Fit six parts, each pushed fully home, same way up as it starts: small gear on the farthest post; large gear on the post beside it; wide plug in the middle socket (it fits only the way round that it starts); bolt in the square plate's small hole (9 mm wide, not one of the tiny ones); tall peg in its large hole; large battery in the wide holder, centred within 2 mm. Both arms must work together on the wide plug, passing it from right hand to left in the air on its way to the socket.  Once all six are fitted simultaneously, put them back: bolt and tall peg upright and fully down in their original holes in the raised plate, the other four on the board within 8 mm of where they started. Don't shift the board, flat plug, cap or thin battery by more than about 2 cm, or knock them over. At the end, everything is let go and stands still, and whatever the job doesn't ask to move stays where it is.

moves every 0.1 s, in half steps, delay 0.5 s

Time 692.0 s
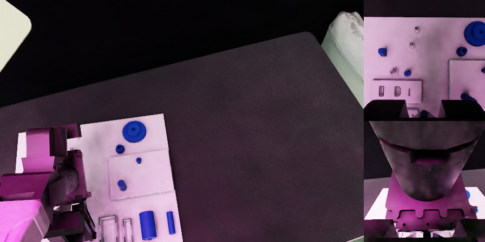C562 R444673292484524596599503516026 L444675296492591541598501517010

R570468481494484500500
R559460499492480506500 L478500508503500499491
R554462510491476508500 L454500516506500502491
R561472514491472503500 L437500525508502503491
R563478515491466501504 L422508531509502503491
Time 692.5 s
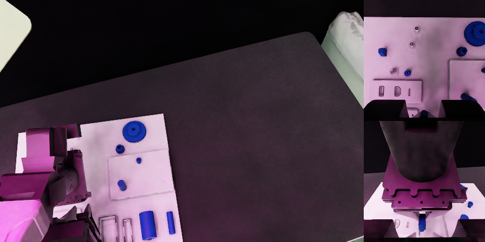C562 R449676288483525595598498518026 L444675296492591541598501517010

R558480515491462501500 L420520537508504503491
R552482513493458502500 L428532537506506502491
R550482515496454501507 L455552527498506499491
R548486514496450501507 L480562516492506497491
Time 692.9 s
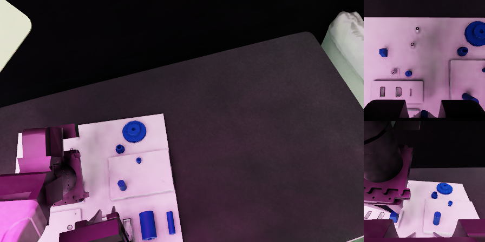C562 R463671287477529593597498524026 L442675296493591542599500517010

R535490510498454499505 L496556511491506497491
R534492511498450499508 L501540511494504498491
R537494510499444497508 L500522513
R528498505501452498505 L499510515
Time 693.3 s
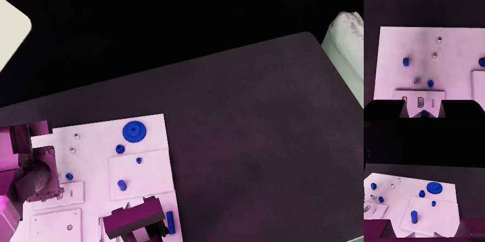C562 R478669290466534588593499536031 L429677299491589545598501518010

R532496504501448498507 L497510514
R533498503501442498507 L498510512
R528502499501450496505 L499510510
R536502499501450496508 L501510504
